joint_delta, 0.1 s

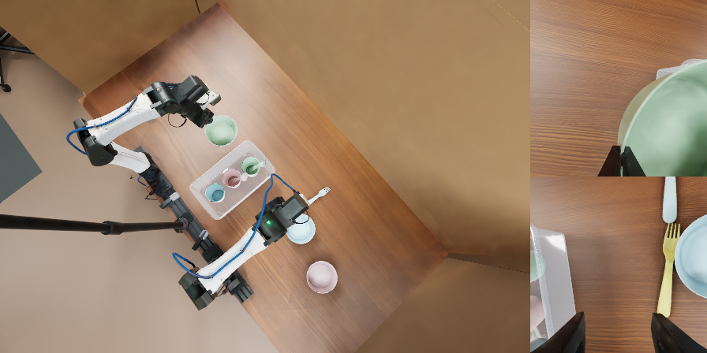R joints 1 81 78 -66 -10 8, 311 -219 211, 33 18 -93, -10 -97 -22, 41. L joints -7 82 80 -66 6 -18, 314 195 225, 35 -16 -92, 16 -96 23, 3. Camera 204 -263 1168, 14 17 -98, 77 -64 0

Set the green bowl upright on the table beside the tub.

R352503433548456344503 L611492380589545640497
